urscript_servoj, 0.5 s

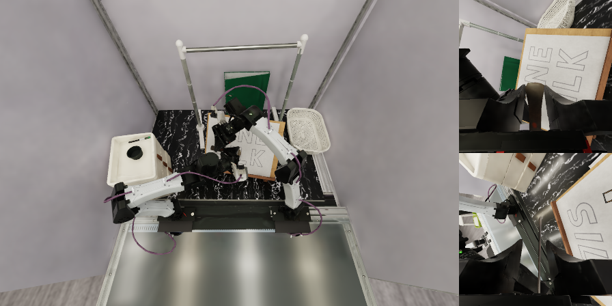R joints 42 116 132 -73 -36 6, 256 65 295, -6 73 -69, 71 -45 -54, 42. L joints -65 66 52 1 -9 61, 216 -23 304, 55 -81 -20, -47 -10 -87, 33. Camera -175 0 959, 51 2 -86, 0 -100 -2
servoj([0.7409, 2.0280, 2.3049, -1.2735, -0.6232, 0.1076]) # right
rq_move(128) # right
servoj([-1.1340, 1.1439, 0.9088, 0.0251, -0.1516, 1.0698]) # left
rq_move(155) # left

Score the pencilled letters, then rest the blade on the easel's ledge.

servoj([0.8119, 1.9721, 2.1808, -1.0836, -0.4478, 0.0557]) # right
servoj([-1.1359, 1.1442, 0.9088, 0.0219, -0.1511, 1.0694]) # left
rq_move(255) # left
